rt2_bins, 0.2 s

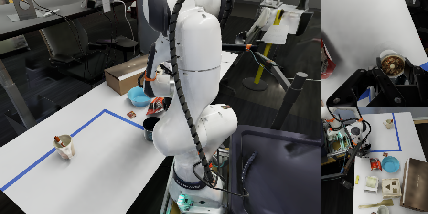R 375 149 73, 0 -1 -100, -71 -71 0, 42. Camera -412 -4 797, 75 20 -63, 26 -97 0

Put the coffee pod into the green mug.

0 118 134 157 130 129 151 251
